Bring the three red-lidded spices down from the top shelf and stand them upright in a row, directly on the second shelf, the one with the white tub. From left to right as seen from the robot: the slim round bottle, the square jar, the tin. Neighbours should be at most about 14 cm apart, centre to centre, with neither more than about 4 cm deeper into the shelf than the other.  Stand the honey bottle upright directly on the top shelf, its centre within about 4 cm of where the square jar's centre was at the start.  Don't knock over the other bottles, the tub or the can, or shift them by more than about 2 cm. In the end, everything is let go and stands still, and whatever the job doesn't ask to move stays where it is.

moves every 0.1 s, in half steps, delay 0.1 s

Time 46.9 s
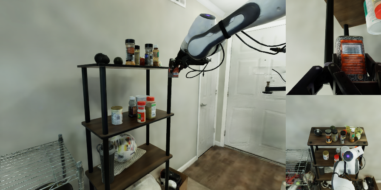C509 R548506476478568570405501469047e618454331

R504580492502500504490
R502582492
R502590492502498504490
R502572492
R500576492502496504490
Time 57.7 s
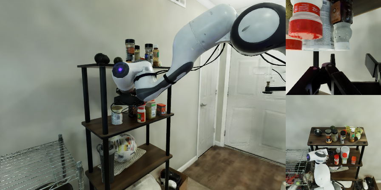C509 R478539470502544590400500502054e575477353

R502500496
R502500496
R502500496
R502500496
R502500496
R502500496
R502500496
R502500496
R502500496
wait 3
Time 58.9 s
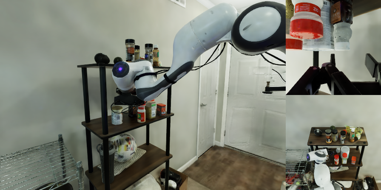C509 R478539469502544590400500502054e575477353

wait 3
R501508522
R501514540
R501518556498502500500
R494524566
R486524568
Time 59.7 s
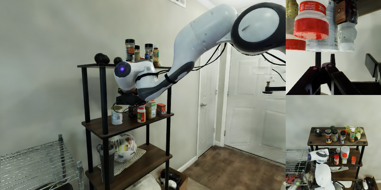C509 R482540473503545589400501504054e575478354

R478524567
R476524563
R473522561
R475518557
R475516555
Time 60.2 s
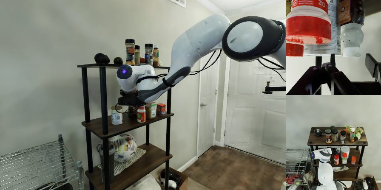C509 R482544482504546589400501504054e573482359

R477514551
R477514549
R477514545
R477514543
R477512541
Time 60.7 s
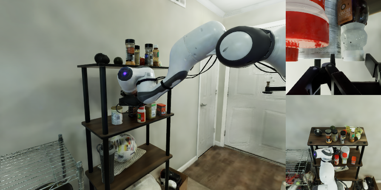C509 R482545487504546589400501504054e572486362

R479512539
R481510532
R481508528
R483506522
R482506520
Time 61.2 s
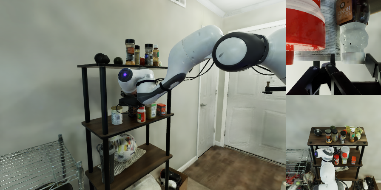C509 R481546490504546589400501504054e571489364

R482506518504498500460
R482506518504498500460
R484504516504498500460
R488502512502500500460
R492500506502500500462
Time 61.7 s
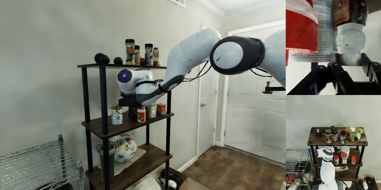C509 R480547492503545589400501503038e570491365

R494500502500500502462
R498500498500500502462
R500500496
R500500494
R500500494
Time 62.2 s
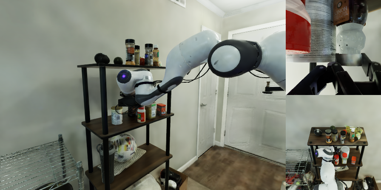C509 R479547493503545589400501503038e569492365

R502500494
R502486492
R502472488
R502474488
R502474488
R506474492
R510474496
R512474496
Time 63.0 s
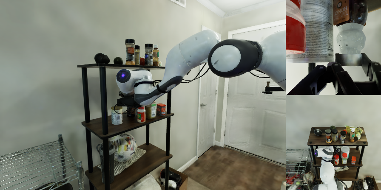C509 R478547491502546589400499503038e569492365

R512474498
R512476496
R512482496
R512490496
R510498498
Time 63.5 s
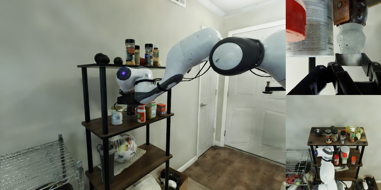C509 R478543491502545589400499503038e570491364

R508504498
R504504500
hold
hold
hold
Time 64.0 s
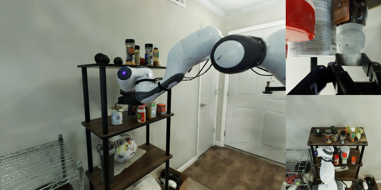C509 R479544491503545589400500503038e570490364

R496498502
R496498502
R496498502
R496498502
R496498502
R496498502
R496498502
R496498502
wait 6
R496500484
R493498464500498500490
R489496442500488500490
R490492422500480500490
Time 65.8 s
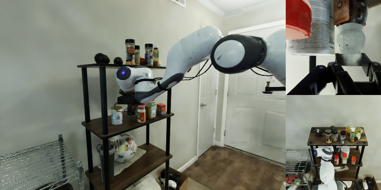C509 R478543489502545589400501502038e570489363

R500486402498474502490
R509480390494470504490
R522484409494476504490
R534480405492478504490
R538480401492476502490
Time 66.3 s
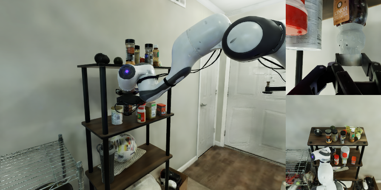C509 R473539476488543589401502485038e575479357

R536482403490478502490
R539476397490478502490
R541472393488480502490
R543468391488478502490
R545466387488480500490
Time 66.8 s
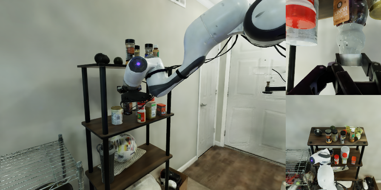C509 R475533462476546585404502472038e584469350

R547464385488482498490
R547464385486484498490
R542476407486488498490
R543464397484488498490
R545450383482486496490
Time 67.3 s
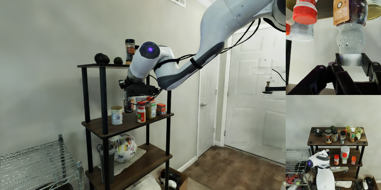C509 R478525446469549581407502463038e596461341

R545426375480486496490
R547404371482484496490
R547384385484484498490
R548376403486486496490
R544370425490484498490
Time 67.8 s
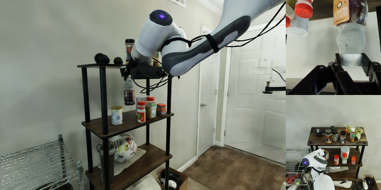C509 R480508429463556574411501454038e607455332

R537368443492480498490
R527368457494476500490
R521364471498476502490
R514358480500474506490
R510354484502472508490
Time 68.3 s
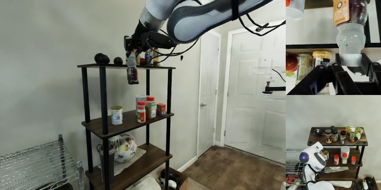C509 R484481420454557568418502442038e619453325

R504352486502472508490
R502352488504472510490
R474368513504472512490
R451384539504474512490
R432432564504478512490
